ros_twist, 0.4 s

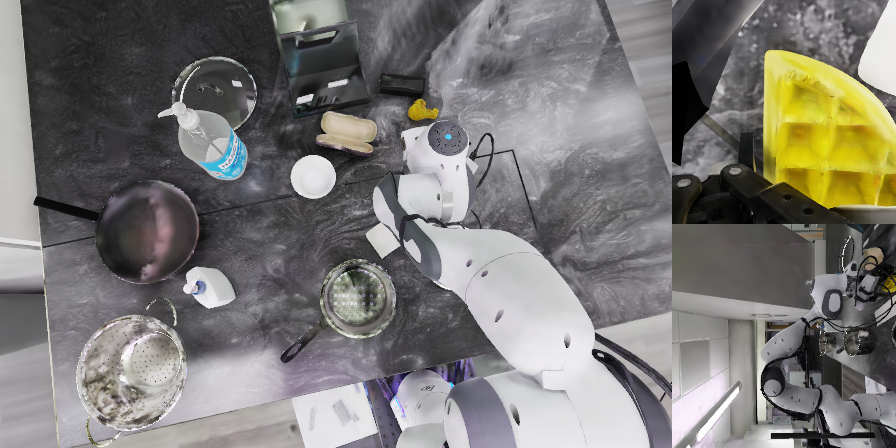R 555 -83 12, 1 1 -100, -69 73 0, 90. Camera 364 145 935, 15 -2 -99, -23 -97 -2

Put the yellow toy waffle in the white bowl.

twist: {linear: {x: 0.000, y: 0.000, z: 0.000}, angular: {x: 0.00, y: 0.01, z: -0.01}}
gripper: {position: 0.050}
